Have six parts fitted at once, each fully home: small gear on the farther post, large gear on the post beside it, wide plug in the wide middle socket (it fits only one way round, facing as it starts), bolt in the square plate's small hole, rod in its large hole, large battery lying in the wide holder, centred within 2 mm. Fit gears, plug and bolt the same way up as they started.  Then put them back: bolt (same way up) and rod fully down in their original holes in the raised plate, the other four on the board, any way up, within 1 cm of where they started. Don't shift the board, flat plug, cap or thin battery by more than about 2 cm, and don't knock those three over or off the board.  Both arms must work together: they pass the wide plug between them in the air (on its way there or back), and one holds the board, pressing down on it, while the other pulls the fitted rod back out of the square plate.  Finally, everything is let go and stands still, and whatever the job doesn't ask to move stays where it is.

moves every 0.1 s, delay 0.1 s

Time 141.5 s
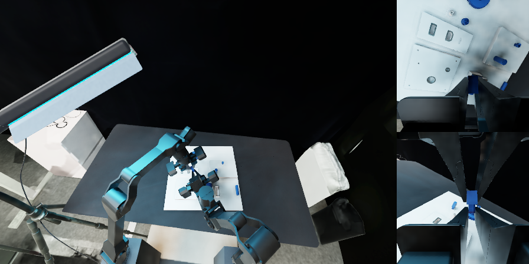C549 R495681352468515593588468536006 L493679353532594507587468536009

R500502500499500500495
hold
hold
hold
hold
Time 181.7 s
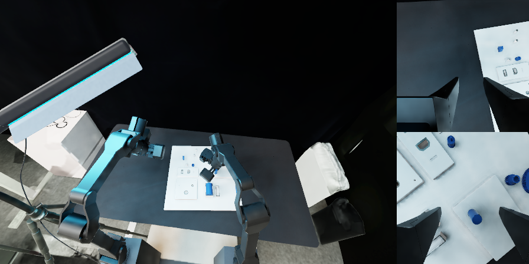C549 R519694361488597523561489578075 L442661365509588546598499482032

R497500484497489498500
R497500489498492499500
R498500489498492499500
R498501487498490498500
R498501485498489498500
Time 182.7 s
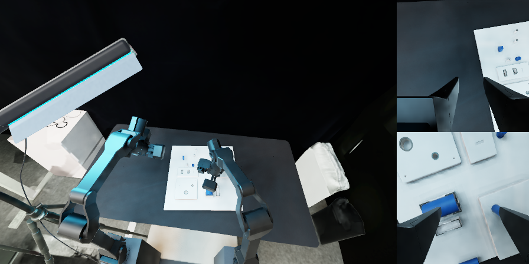C549 R516694348486598511530494595075 L442661365509588546598499482032

R498502490499492499500
R498502488498491499500
R498503487498490499500
R498502490498491500500
R498504492498492500500
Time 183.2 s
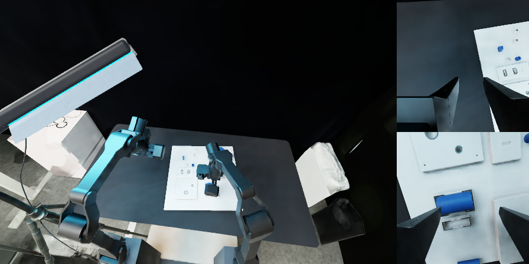C549 R515695343486599505516497599075 L442661365509588546598499482032

R498504493499493500500
R499506492499494499500
R499505493499494499500
R499504495499494500500
R499503496499495500500
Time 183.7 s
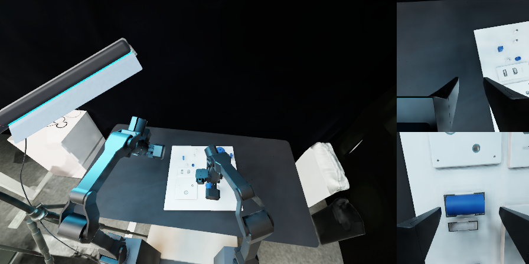C549 R514698339486599502505499600075 L442661365509588546598499482032

R499502496499497500500
R500504498
R500505499
R500504500
R499504501
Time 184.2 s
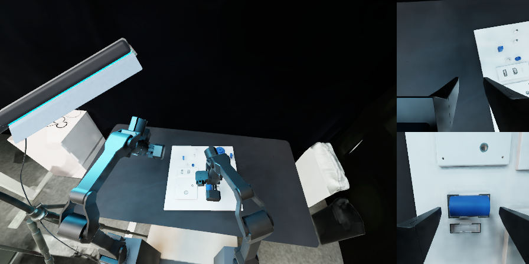C549 R514699338486599500502500600075 L442661365509588546598499482032

R500505500
R500505500
R500504500
R499504500
R500505500
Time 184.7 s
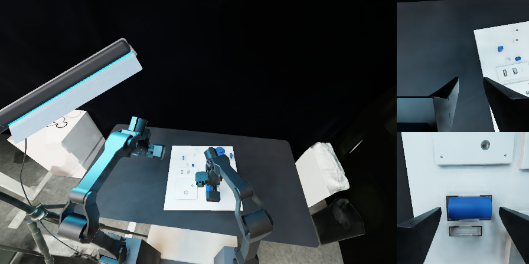C549 R514702338486599500502500600075 L442661365509588546598499482032

R499505500500499500500
R500505500
R500502500
hold
hold
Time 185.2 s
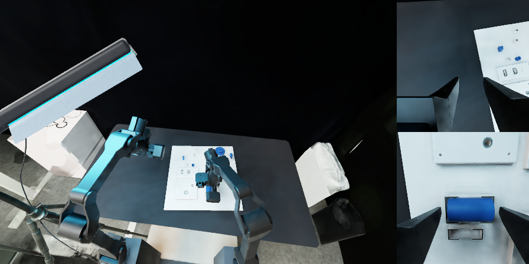C549 R514703338486599500502500600075 L442661365509588546598499482032

hold
R500500500500500500460
R500500500500500500460
R500500500500500500460
R500500500500500500460
R500500500500500500460
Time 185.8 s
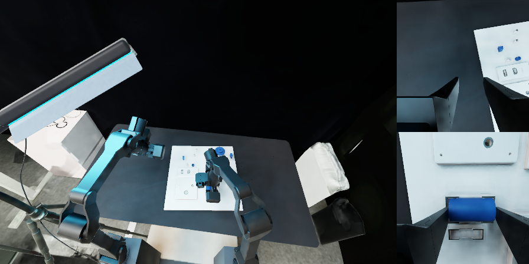C549 R514703338486599500502500600054 L442661365509588546598499482032

R500500500500500500460
R500495500
R500489500
R499485500
R500485499
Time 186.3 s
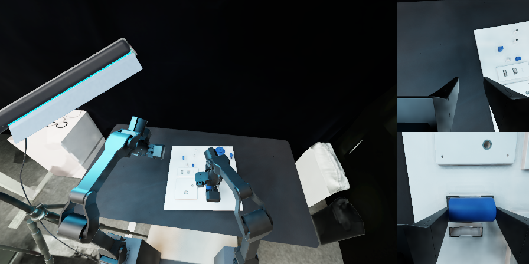C549 R514700338486599500502501600054 L442661365509588546598499482032

R500489500
R505492500
R511494500
R514494500500499500490
R510495500
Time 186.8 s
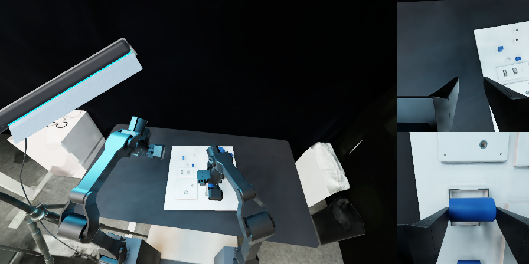C549 R518696338486599500501500600054 L442661365509588546598499482032

R510497500
R512499499
R515500499
R515501499
R514500500
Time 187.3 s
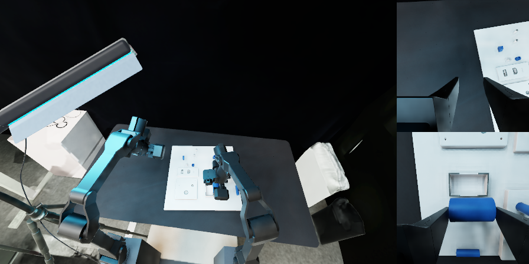C549 R524695338486599500501500600054 L442661365509588546598499482032

R515500500
R509500499
R508502499
R509503499
R512505499
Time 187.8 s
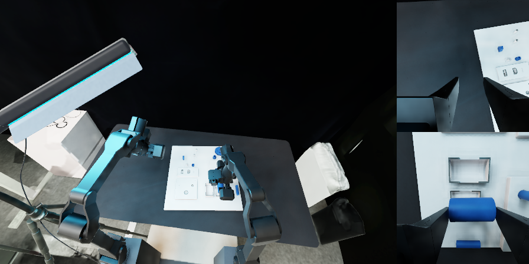C549 R529696338486599500501500600054 L442661365509588546598499482032

R510504500
R508503500
R507503500
R507503500
R506503500
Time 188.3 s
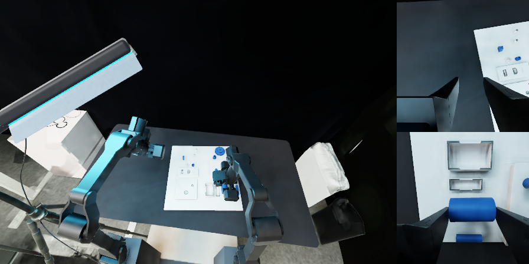C549 R534698338486599500501500600054 L442661365509588546598499482032

R505502500
R502503500
R502504500
R501505499
R501505500500499499490
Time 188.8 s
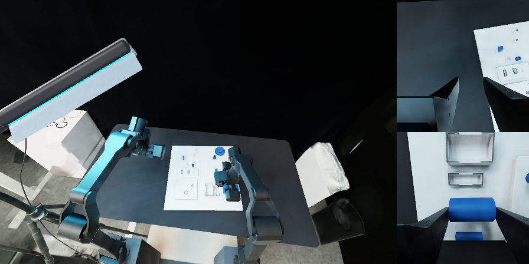C549 R535699338486599500501500600054 L442661365509588546598499482032

R502505499
R502504500
R502505499
R501505500499499500490
R500504500
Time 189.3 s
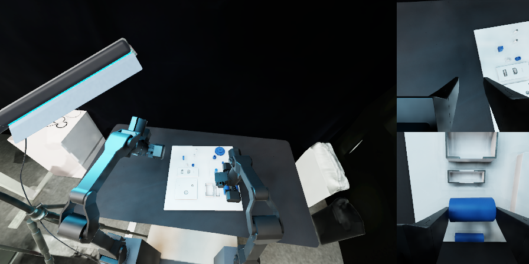C549 R536702338486599500500500600054 L442661365509588546598499482032

R500505500
R500505499
R500505499
R500503500
hold
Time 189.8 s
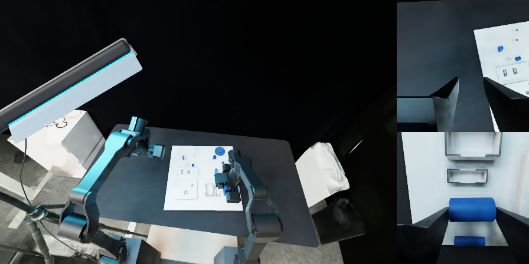C549 R536703338486599499499500600054 L442661365509588546598499482032

hold
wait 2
R501500499500500500519
R500500499500500500519
R500501500500500500518
hold
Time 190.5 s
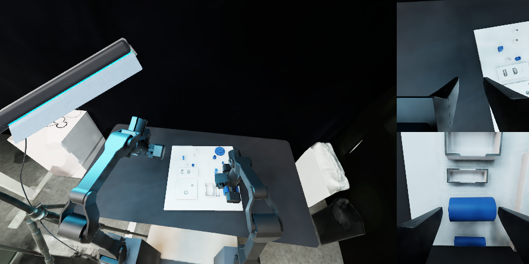C549 R536704338486599499499501600073 L442661365509588546598499482032

hold
hold
hold
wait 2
R500493500
R500487500
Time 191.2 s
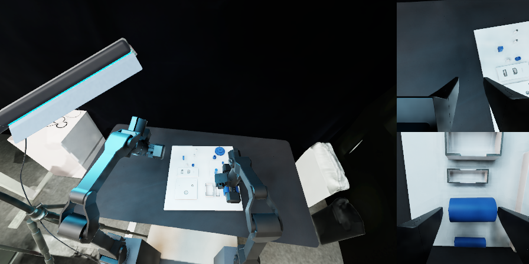C549 R536703338486599500499500600071 L442661365509588546598499482032

R500489500
R502489500
R504488498
R505485498
R505486498
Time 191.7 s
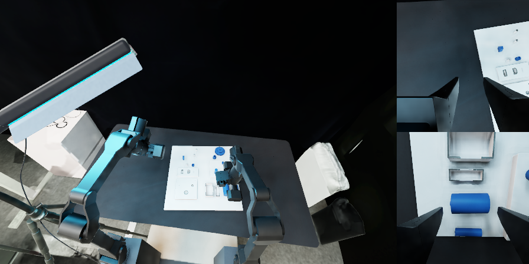C549 R537697337486599499499501600071 L442661365509588546598499482032

R504490499
R505490499
R506488498
R506486497
R506487497
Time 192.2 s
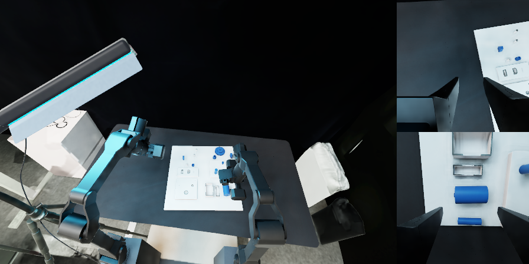C549 R540691336486599499499501600071 L442661365509588546598499482032

R506487498
R506486498
R506487498
R503493499
R501498500
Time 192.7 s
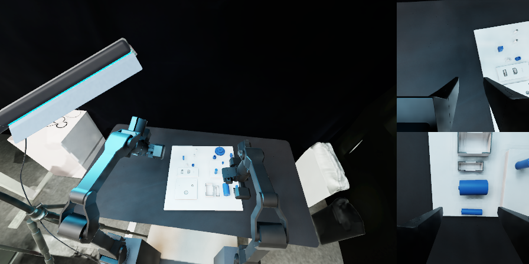C549 R543685335486599499499500600071 L442661365509588546598499482032

hold
hold
hold
R501501506501505500463
R501502512502509500463
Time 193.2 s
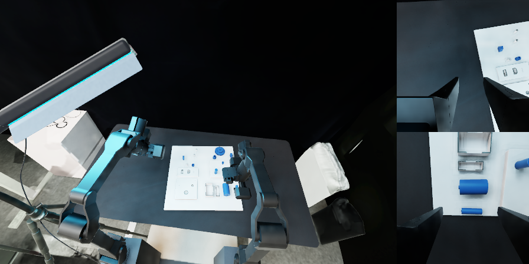C549 R543685336486599500500500600057 L442661365509588546598499482032

R502504515502512499477
R501503510501508499500
R502503511501508500508
R502503513501510500500
R501504515501511500500
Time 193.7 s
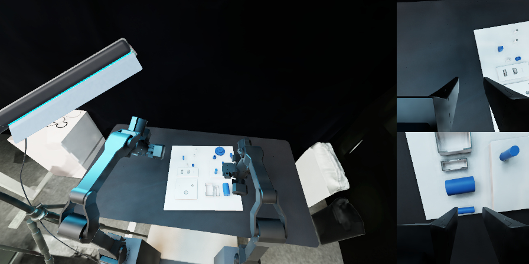C549 R544687342487599505518497598033 L442661365509588546598499482032

R501503511501509500500
R501503511502508500500
R501504513502509500500
R502504515502511500500
R501503510501508500500
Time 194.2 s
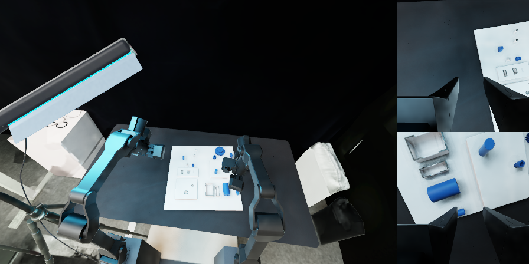C549 R545689349489599509534495594033 L442661365509588546598499482032

R501503510501508500500
R501504513502510501500
R502504516502512501500
R502503511501509500500
R501503511502508500500
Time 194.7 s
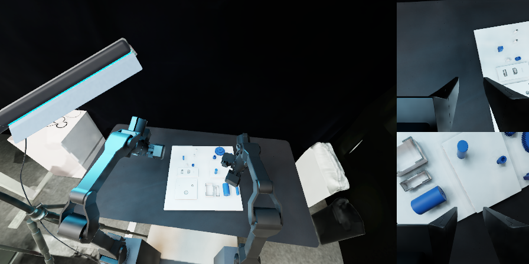C549 R545691354490599513550493587033 L442661365509588546598499482032

R502503512502510501500
R502504515502511501500
R500503511501508501500
R501503510502508501500
R501503513502509502500
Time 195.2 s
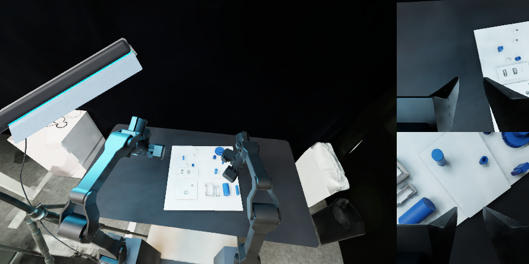C549 R546692360492598518561491578033 L442661365509588546598499482032

R501504515502511502500
R501503511502508501500
R501503510502508501500
R502504512502510501500
R502505514502512502500
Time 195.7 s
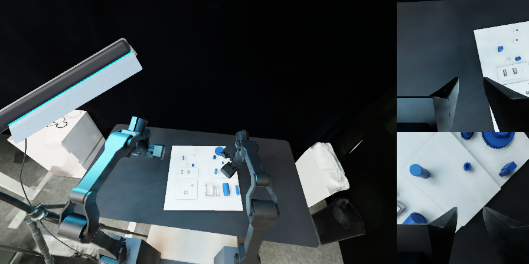C549 R547694366493597522574490566033 L442661365509588546598499482032

R501503511501508502500
R501502511502508501500
R501503512502510502500
R501504515503511502500
R501503510502508502500
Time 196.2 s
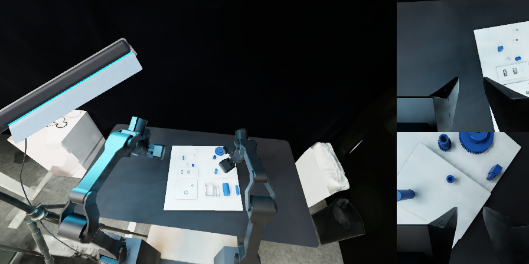C549 R548696372495596527585490552033 L442661365509588546598499482032

R501502511502507502500
R501502513502509502500
R501504515502511502500
R501503510502508502500
R501503510502508502500
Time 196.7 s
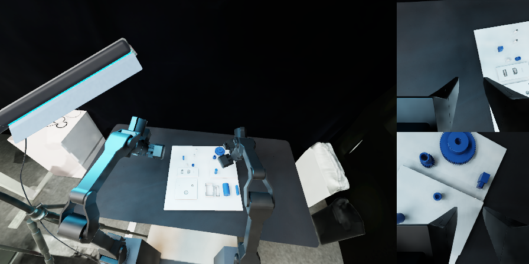C549 R549697378496595531592491538033 L442661365509588546598499482032

R501503512502509503500
R501503512502509503500
R501502510502508502500
R501503510502507502500
R501503510502507502500
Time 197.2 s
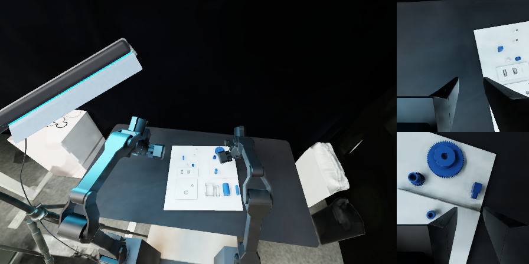C549 R550699383497594534597494525033 L442661365509588546598499482032

R501502509502506502500
R501502507501505502500
R501501507501505502500
R501502506501505502500
R500502504501504501500
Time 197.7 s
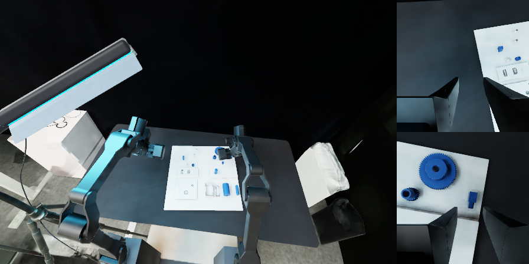C549 R550700387498593537599496515033 L442661365509588546598499482032

R500501504501503501500
R501501504501503501500
R500502505500503501500
R501502505501504501500
R500501505501504501500
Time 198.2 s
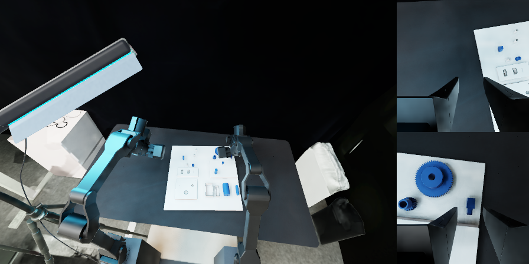C549 R551700389499592538600498509033 L442661365509588546598499482032

R501502504501503501500
R500501505501503502500
R500501505501503502500
R501502505501504501500
R501501504501503501500
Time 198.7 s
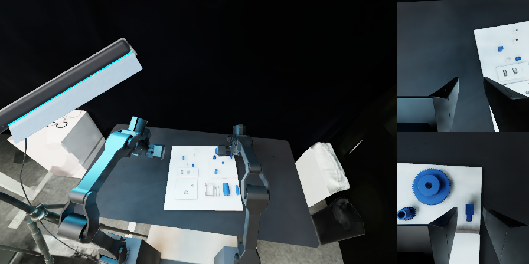C549 R551701391499592540600500504033 L442661365509588546598499482032

R500501503
hold
hold
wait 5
R500502500
R500505500
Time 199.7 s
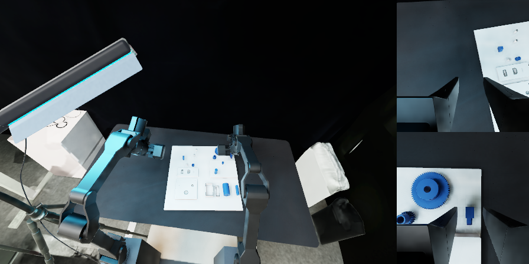C549 R551701392499591541600500502033 L442661365509588546598499482032

R500506500
R500505500
R501505499499501500500
R501506499
R500505500
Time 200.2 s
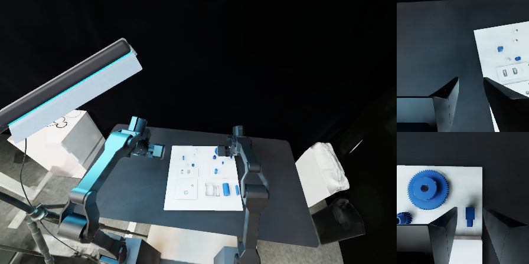C549 R551704392499592540600500501033 L442661365509588546598499482032

R500503500
R500505500
R500504500
R500506499
R500505499
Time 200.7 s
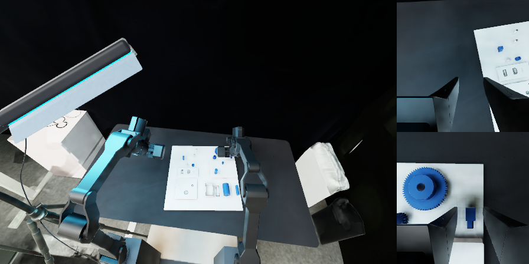C549 R551706392499592540600500501033 L442661365509588546598499482032

R501505500
R500503500
R500502500
R500501499
hold
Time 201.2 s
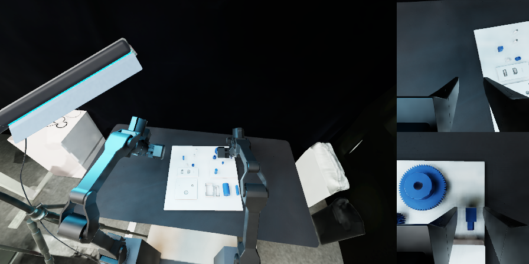C549 R551708392499592540600500501033 L442661365509588546598499482032

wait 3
R500500500501500500467
R501500501501500500467
R500500500500500500482
R499499500500500500492
R500500500500500500492
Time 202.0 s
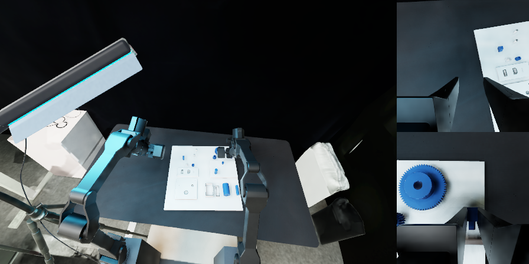C549 R551708392499591540600500501009 L442661365509588546598499482032

R501500500500500500492
hold
R500500499
R500501498
R500501498
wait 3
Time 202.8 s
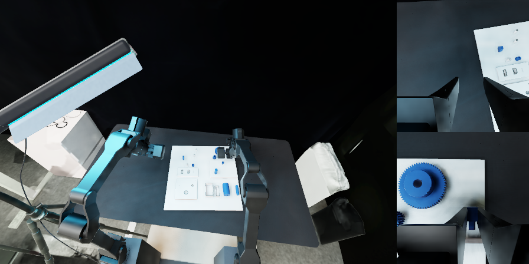C549 R551708391499592540600500501009 L442661365509588546598499482032

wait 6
R500500500500500500522
R500500500500500500522
R500500500500500500519
hold
hold
hold
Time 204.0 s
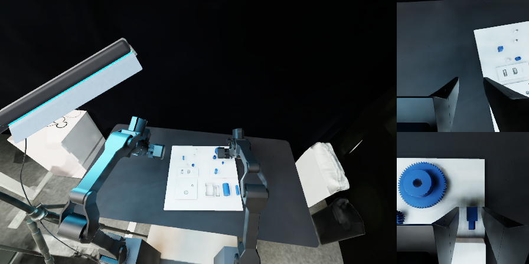C549 R551708391499592540600500501029 L442661365509588546598499482032

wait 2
R500494500
R500488499
R501484500
R500487501
R501489499
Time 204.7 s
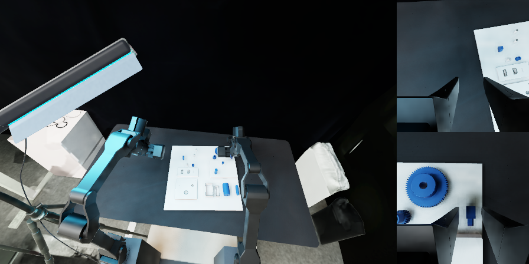C549 R551703391499592540600500501029 L442661365509588546598499482032

R503487498
R504484498
R504485498
R504485498
R505486497
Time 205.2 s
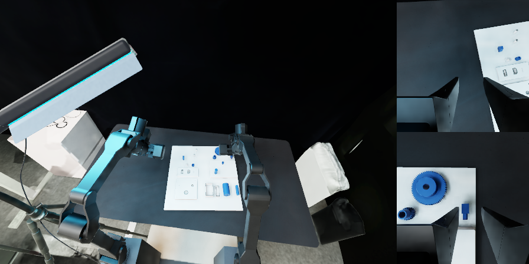C549 R553697390500592540600500500029 L442661365509588546598499482032

R505486497
R506486497
R505485497
R505485497
R504488498
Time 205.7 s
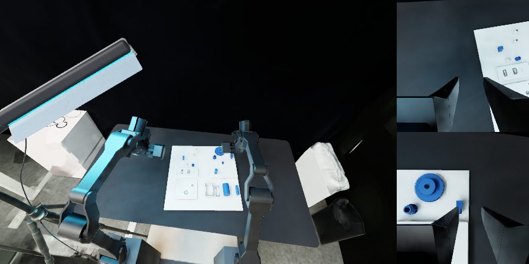C549 R556691389500592540600500500029 L442661365509588546598499482032

R501494500
hold
hold
hold
hold
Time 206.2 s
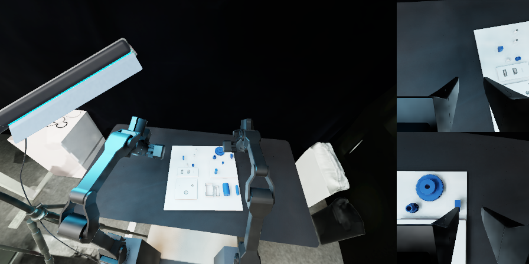C549 R556688388500592540600500500029 L442661365509588546598499482032

hold
hold
hold
hold
hold
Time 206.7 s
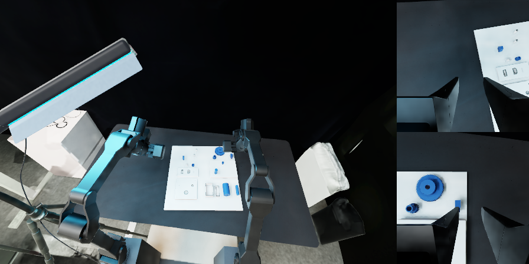C549 R556688388500592540600500500029 L442661365509588546598499482032

hold
hold
hold
hold
